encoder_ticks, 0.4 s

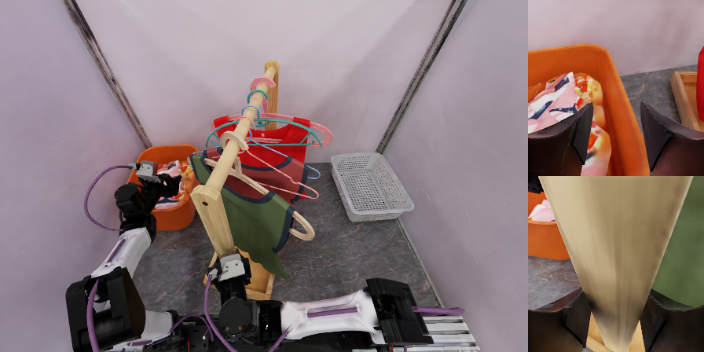R joints 89 102 70 33 76 -2, 165 122 265, 97 24 -1, 24 -97 -1, 45. L joints 17 83 52 33 29 -1, 458 359 266, 98 -20 0, -20 -98 1, 51. Camera -64 17 848, 66 0 -75, -2 -100 -2
3057,3206,2845,2425,2916,2026,45,2239,2998,2635,2419,2373,2042,51

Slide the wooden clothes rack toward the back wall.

3060,3208,2848,2412,2849,2026,42,2239,2998,2635,2419,2373,2042,52
